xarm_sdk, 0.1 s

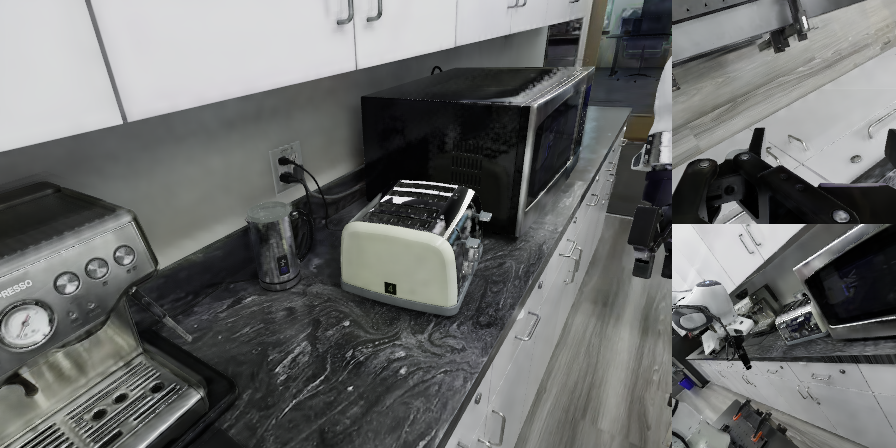R 304 -27 142, -8 42 -90, 36 86 36, 83. Camera 304 664 530, 62 -65 -44, -75 -66 -8
arm.set_servo_cartesian([303.7, -27.0, 141.8, 158.0, -13.0, 162.3])
arm.set_gripper_position(850)

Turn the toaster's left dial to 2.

arm.set_servo_cartesian([315.2, 17.0, 136.3, 148.0, -23.4, 150.9])
